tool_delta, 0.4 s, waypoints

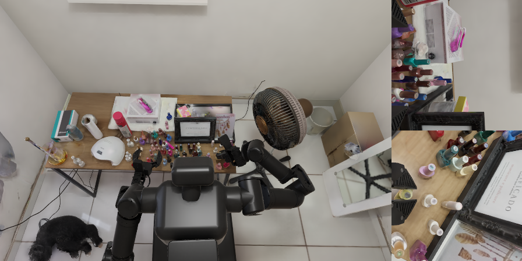R 149 1273 545, -30 87 39, 82 2 58, 16. L -268 1236 565, 10 29 95, 99 3 -11, 108. Camera 1361, 0 87 49, 100 0 0

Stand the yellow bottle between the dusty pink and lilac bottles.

R507504494499501499484
